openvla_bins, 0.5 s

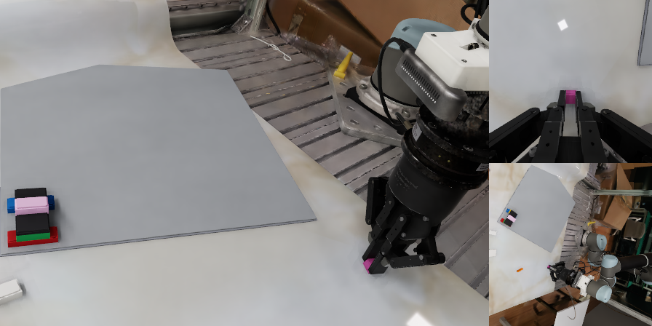R 165 120 588, -24 75 61, -27 -66 70, 14. Camera 427, 25 -75 -61

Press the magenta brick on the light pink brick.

112 107 110 127 126 127 0
